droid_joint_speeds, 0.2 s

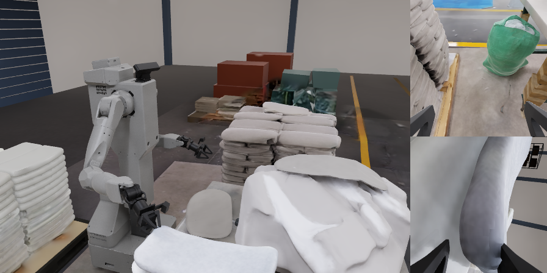R joints -3 -42 -30 79 56 -2 35, 581 -831 226, 78 -50 -38, 32 -20 93, 46. L joints -31 4 3 -126 5 27 1, 445 247 76, 93 -2 -37, -2 -100 1, 89. Torso joints -345. Head -22 46. Camera 1049 -1684 955, -29 89 -34, 95 31 0

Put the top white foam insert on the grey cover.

[0.29, 0.10, -0.25, 0.33, 0.01, -0.11, 0.04, 1.00, 0.00, 0.00, 0.00, 0.00, 0.00, 0.00, 0.00, 0.01, 0.000, 0.00, 0.00]
